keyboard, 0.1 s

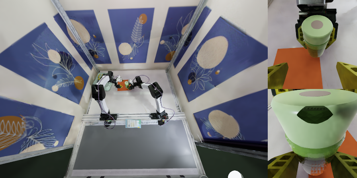R -104 855 548, -94 33 2, 2 -1 100, 50. L -168 807 553, 80 60 5, 3 4 -100, 81. Camera 942, -2 86 50, 100 2 0

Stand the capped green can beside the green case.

R> x41 L> d8
